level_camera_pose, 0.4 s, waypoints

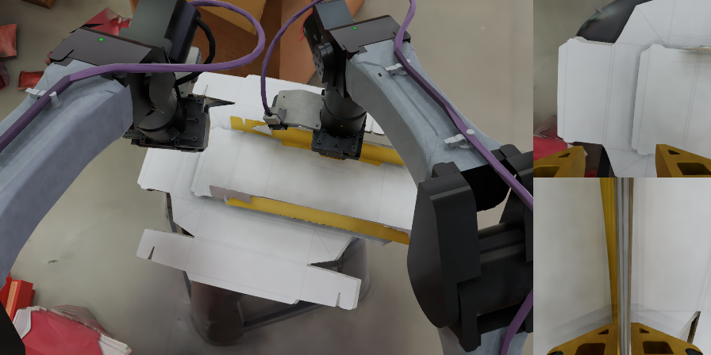R 99 673 298, 0 100 -1, 23 1 97, 3. L -120 594 281, 3 97 22, 99 0 -11, 35. Camera 700, 0 94 34, 100 0 0
R525668324500600499523501597003 L470648320503597522599500489035

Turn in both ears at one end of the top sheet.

R525665324500600499524501597035 L470649320503598521599499489036
